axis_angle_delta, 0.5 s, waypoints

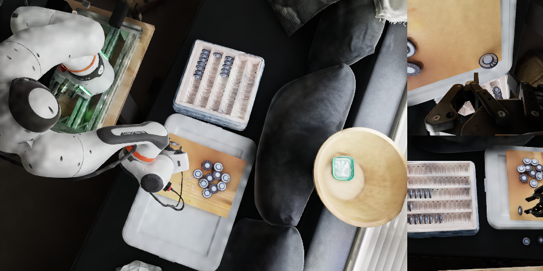R 355 -124 -98, -8 53 -85, -93 26 25, 54. Camera 553 -318 1200, -7 20 -98, 94 34 0

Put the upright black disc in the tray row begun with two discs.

position: 0.1 0.8 0.6; rotation: -0.50 0.39 -0.77 45.3; gripper: 3.2
